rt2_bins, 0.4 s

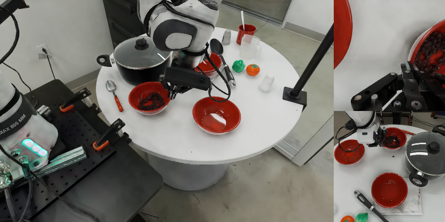R 438 -103 58, -18 21 -96, -62 73 28, 5. Camera 60 -468 576, 46 47 -75, 69 -72 -3

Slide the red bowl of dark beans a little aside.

0 119 125 128 128 128 128 255
